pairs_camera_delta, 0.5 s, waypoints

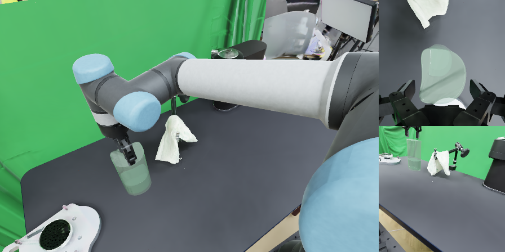R -192 79 636, 1 68 73, 58 59 -56, 85. Camera 748, 0 -68 -73

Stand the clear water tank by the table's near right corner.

position x=+5 y=+9 z=+10 rotation rx=+0.0 ry=+3.8 rz=+4.1 grip=+1
